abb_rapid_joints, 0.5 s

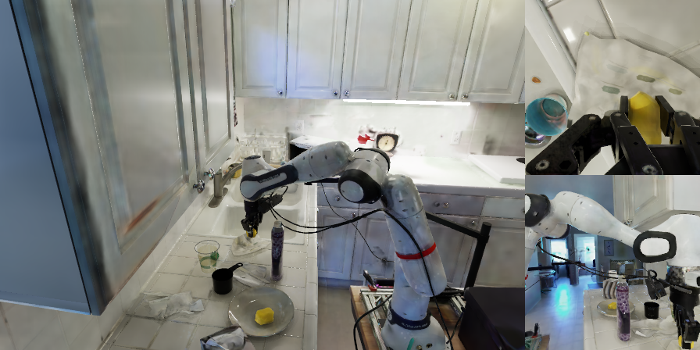R joints -7 22 -30 -101 14 119 -10, 538 -354 74, 0 0 -100, 54 84 0, 26. Camera 473 861 820, 2 -93 -37, -100 -2 0
MoveAbsJ [-7.0,21.7,-30.1,-100.9,13.9,119.5,-10.1], vmax, fine, tool0;
g_MoveTo 26.0;

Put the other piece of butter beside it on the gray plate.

MoveAbsJ [-6.4,20.5,-30.5,-101.8,13.3,119.1,-9.3], vmax, fine, tool0;
g_MoveTo 25.4;
